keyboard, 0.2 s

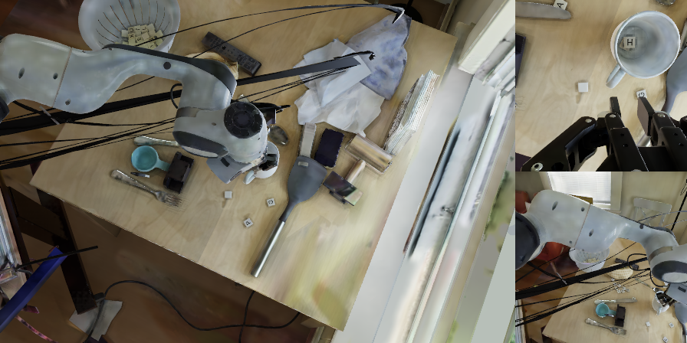R -9 1232 378, 2 100 3, 100 -2 -3, 25. Camera 1395, 1 96 29, 100 -1 0

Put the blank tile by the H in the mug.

> a18 f8 s16 i1 z17
